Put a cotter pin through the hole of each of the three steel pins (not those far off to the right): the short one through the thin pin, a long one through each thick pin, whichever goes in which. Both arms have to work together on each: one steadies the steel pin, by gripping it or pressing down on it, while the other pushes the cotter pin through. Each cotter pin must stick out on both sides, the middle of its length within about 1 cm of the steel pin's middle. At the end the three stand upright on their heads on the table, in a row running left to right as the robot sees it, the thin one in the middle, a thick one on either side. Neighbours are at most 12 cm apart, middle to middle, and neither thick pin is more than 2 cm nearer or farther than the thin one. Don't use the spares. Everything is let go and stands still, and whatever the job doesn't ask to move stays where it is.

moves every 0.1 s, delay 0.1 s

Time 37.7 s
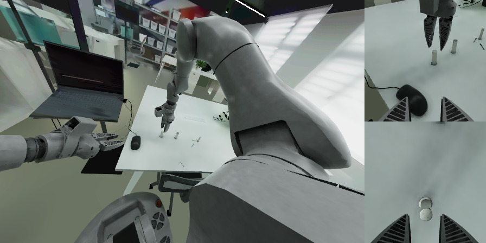C537 R508644391501600501447500585040e520493338 L458614331543557570585500447041e407585196 E462545

R499506501
R499511501
R499513500
R500512500
R500512500
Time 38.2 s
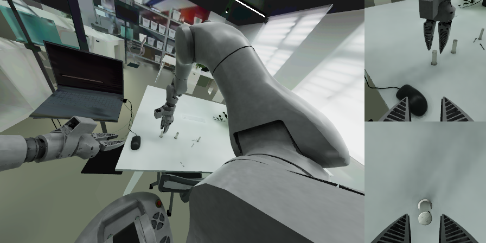C537 R508648392501600501447500585040e520496339 L458614331543557570585500447041e407585196 E462545

R499510500
R499509500
R499508501
R500506500
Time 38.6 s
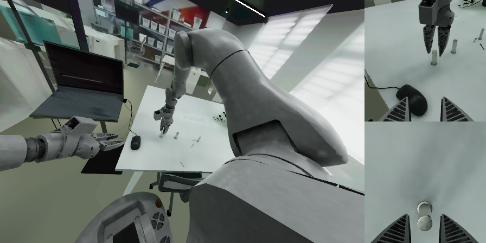C537 R508652392501600501447500585040e520498340 L458614331543557570585500447041e407585196 E462545

R500502500500500501460
R500500500500500501460
R500500499499500500479
R500500499499499500480
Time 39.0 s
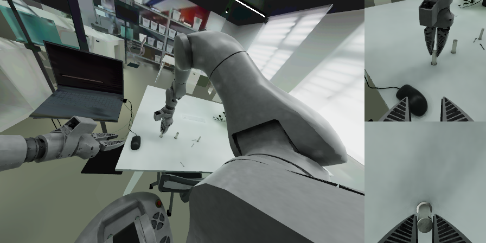C537 R508652392501600501447500585020e520499341 L458614331543557570585500447041e407585196 E462545

R499500500500499500480
R499487500
R500475500
R500479502
